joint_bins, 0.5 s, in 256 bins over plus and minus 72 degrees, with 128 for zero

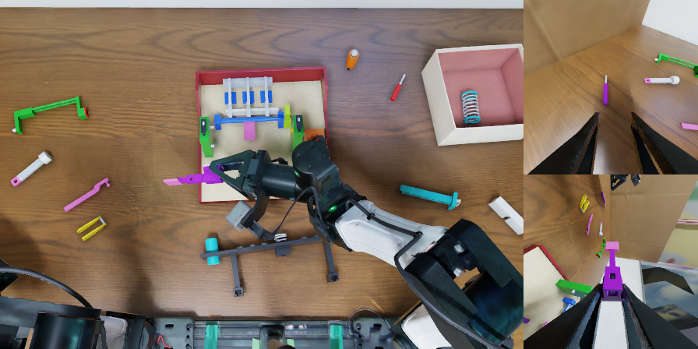R joints 39 95 39 43 -35 -101, 280 98 177, 27 94 -20, -1 21 98, 26. L joints 81 83 22 22 37 20, 141 552 78, 68 53 -51, 66 -75 10, 40. Camera 24 27 900, 32 0 -95, 0 -100 0

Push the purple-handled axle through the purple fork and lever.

128 128 128 128 128 128 42 121 156 129 165 120 125 113
